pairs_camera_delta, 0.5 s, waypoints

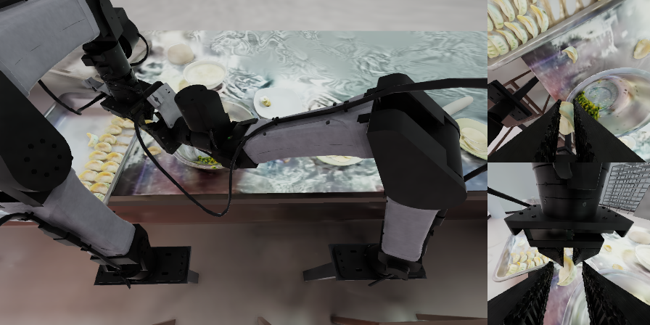R -215 -96 474, -87 -26 43, 46 -74 49, 43. L -248 -97 504, -2 55 84, 46 -74 49, 19. Camera 541, 1 -54 -84

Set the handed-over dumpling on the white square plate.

R: position x=-5 y=+13 z=+22 rotation rx=-1.2 ry=+2.2 rz=-1.4 grip=-1 | L: position x=+1 y=+0 z=+0 rotation rx=+0.1 ry=+0.3 rz=-0.2 grip=-1
